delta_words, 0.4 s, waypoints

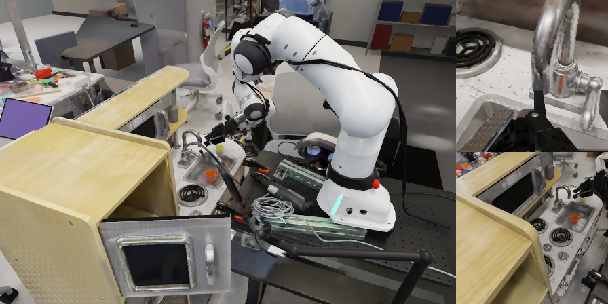R -96 722 1159, -87 50 -3, -1 3 100, 50. Camera 857, 0 56 83, 100 0 0

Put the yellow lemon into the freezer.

R right 54 up 15 away 32 tipnear 14 cw 26 tipright 21 open 10
